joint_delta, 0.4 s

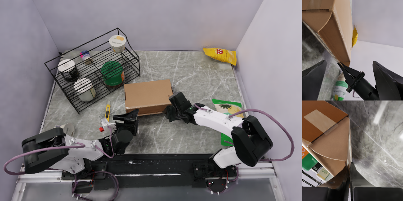R joints 37 82 44 -21 8 115, 275 -84 75, 49 20 -85, -85 -12 -52, 2. L joints -67 76 13 38 -56 -111, 227 68 125, 96 -16 -22, 22 -2 98, 84. Camera -181 21 963, 51 -3 -86, -2 -100 2

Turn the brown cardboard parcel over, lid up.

R498503502517486501498 L496611463628489467502
